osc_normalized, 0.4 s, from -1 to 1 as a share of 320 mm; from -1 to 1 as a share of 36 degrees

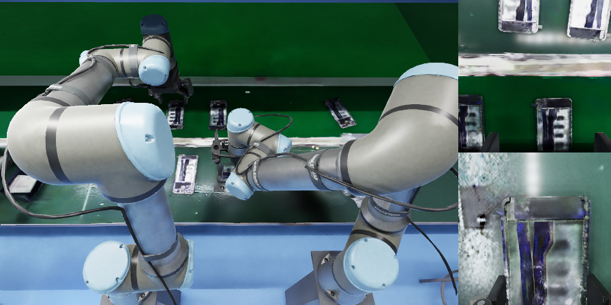R 366 -14 8, 0 0 -100, 100 0 0, 76. L 570 223 171, 0 0 -100, 0 100 0, 88. Camera -138 32 928, 54 -1 -84, -1 -100 1

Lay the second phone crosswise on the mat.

[0.001, 0.002, -0.002, 0.007, -0.005, -0.001, 0.18, 0.000, 0.000, 0.000, 0.000, 0.000, 0.000, -1.00]
